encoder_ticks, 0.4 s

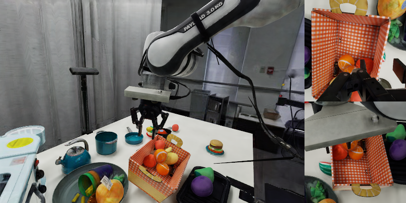R joints -4 14 6 -113 5 128 70, 602 38 221, 0 10 -100, 94 33 3, 48. Camera 317 446 486, 53 -80 -27, -82 -57 7
2001,2210,2120,759,2103,3505,2846,48

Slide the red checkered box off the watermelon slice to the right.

2003,2261,2118,784,2126,3559,2934,48
